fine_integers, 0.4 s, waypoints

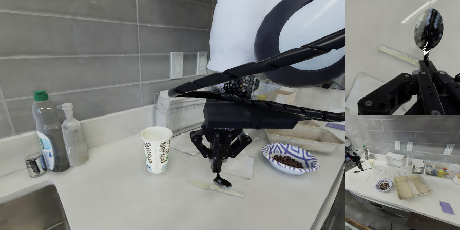R 432 188 88, 3 -1 -100, 60 80 1, 7. Camera 230 488 345, 72 -59 -36, -63 -78 2
43246,18791,8794,9802,29544,-43,726

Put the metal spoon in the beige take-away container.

42154,18719,9180,9777,29878,-43,1
